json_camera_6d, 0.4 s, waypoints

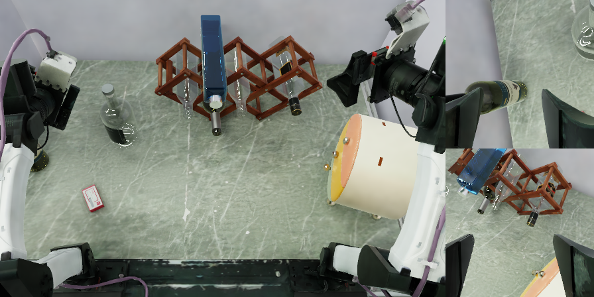R 247 -144 673, -47 -55 69, 88 -40 28, 86. L -402 -105 813, -14 -43 89, 87 38 33, 64. Camera 949, 3 -51 -86
{"right": {"position": [0.247, -0.144, 0.673], "rotation": [-0.119, -0.733, -0.669, 0.876, -0.395, 0.277], "gripper": 0.086}, "left": {"position": [-0.402, -0.105, 0.813], "rotation": [0.479, -0.818, -0.320, 0.866, 0.379, 0.326], "gripper": 0.064}}

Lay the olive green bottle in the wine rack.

{"right": {"position": [0.247, -0.144, 0.673], "rotation": [-0.119, -0.734, -0.668, 0.876, -0.395, 0.277], "gripper": 0.087}, "left": {"position": [-0.448, -0.105, 0.782], "rotation": [0.252, -0.928, -0.276, 0.948, 0.179, 0.262], "gripper": 0.064}}
